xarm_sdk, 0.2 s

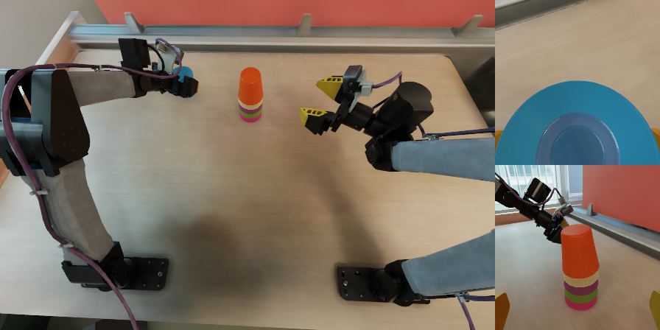R 408 -136 186, 50 86 -2, 86 -50 0, 93. L 597 255 63, 72 -37 -59, -45 -89 0, 93. Camera 55 5 559, 41 3 -91, 4 -100 -1
right.set_servo_cartesian([408.4, -136.4, 186.4, 172.6, -89.1, 67.1])
right.set_gripper_position(847)
left.set_servo_cartesian([596.9, 255.4, 62.7, 179.7, -54.1, -26.5])
left.set_gripper_position(845)

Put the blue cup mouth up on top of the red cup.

right.set_servo_cartesian([405.2, -140.7, 191.1, 224.1, -88.6, 14.6])
right.set_gripper_position(849)
left.set_gripper_position(849)
